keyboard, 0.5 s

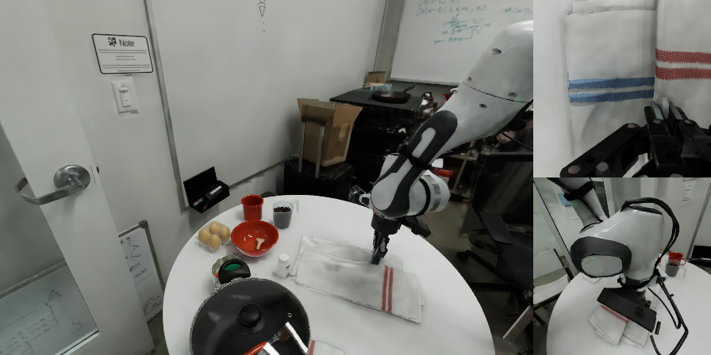R 341 591 591, -5 99 -12, -32 -13 -94, 10. Camera 631, 0 46 89, 100 -1 0

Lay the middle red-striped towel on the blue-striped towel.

> d6 f12 w26 x9
